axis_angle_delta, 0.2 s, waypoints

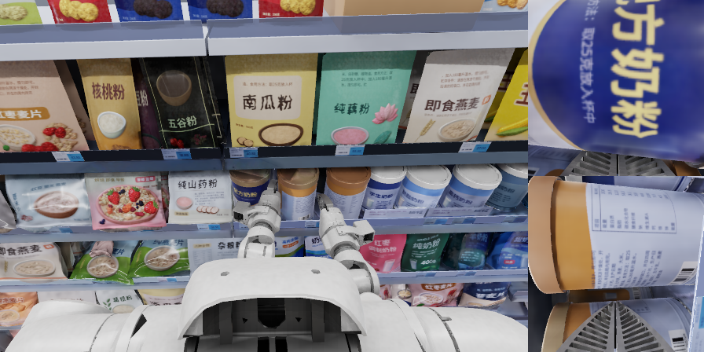R 576 -170 113, 98 8 -17, -17 -1 -99, 0. L 650 -25 113, 97 -17 -17, 17 -3 99, 0. Camera -104 2 795, 76 1 -65, -1 -100 -2

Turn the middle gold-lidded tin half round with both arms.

right position: 2.5 -0.4 0.1; rotation: 0.84 0.06 0.54 0.2
left position: -2.1 0.5 -0.1; rotation: 0.53 0.16 0.83 0.2
